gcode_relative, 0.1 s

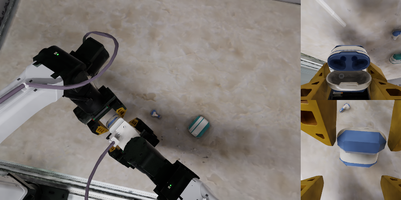R 212 85 78, 41 65 -64, 87 -49 6, 62. L 237 116 114, -26 -47 -84, 81 -58 7, 43. Camera 151 -7 779, 24 6 -97, 21 -98 -1

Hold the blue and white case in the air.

T1 G91 G1 X-0.3 Y0.3 Z-0.2 A0.0 B0.0 C0.0 S61.8
T2 G91 G1 X-0.3 Y0.5 Z0.1 A0.1 B0.3 C0.1 S38.3
